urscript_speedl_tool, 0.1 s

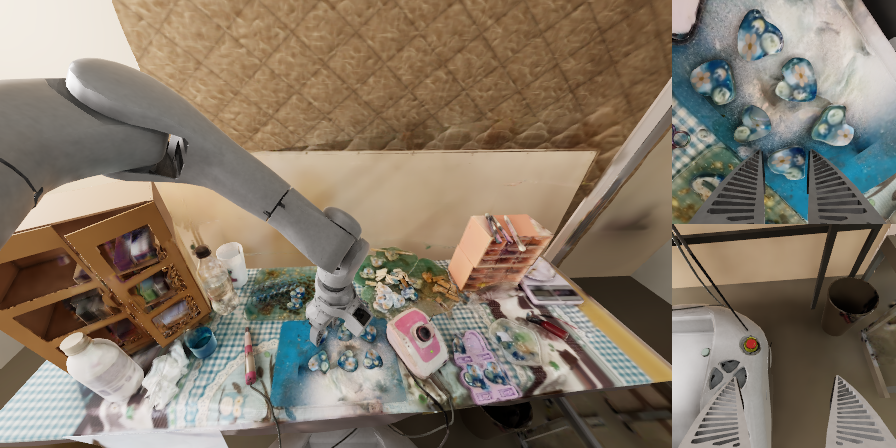R 367 816 -28, -2 87 49, 100 3 -2, 119. L -31 597 332, -13 99 10, -61 0 -79, 54. Base. Camera 618, 0 58 81, 100 0 0

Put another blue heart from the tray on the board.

speedl(in_tool([0.000, 0.000, 0.000, 0.00, 0.00, 0.00]), a=5) # right
rq_move(2) # right
speedl(in_tool([-0.005, -0.009, -0.037, 0.00, 0.00, 0.00]), a=5) # left
rq_move(140) # left
set_base([0.000, 0.000, 0.00])
